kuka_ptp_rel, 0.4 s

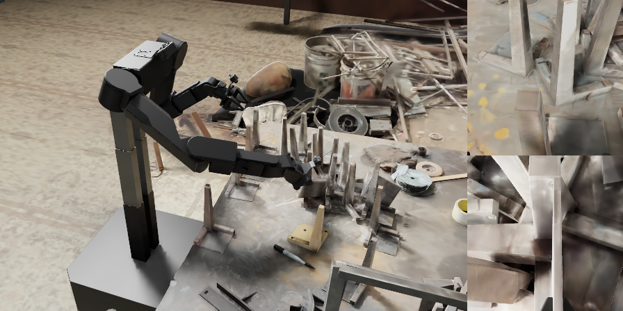R joints -65 11 70 -34 -76 15 38, 683 -48 108, 45 54 -71, 55 -80 -25, 4. L joints -16 -5 17 140 15 -6 -59, 308 267 209, 91 2 -41, 2 -100 0, 63. Camera 923 -1520 1234, -29 77 -56, 94 35 0

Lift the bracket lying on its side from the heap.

R: PTP_REL {A1 -1.90, A2 0.19, A3 -0.62, A4 -1.60, A5 -0.76, A6 -1.80, A7 2.56}
R: GRIP(0.0)
L: GRIP(64.3)
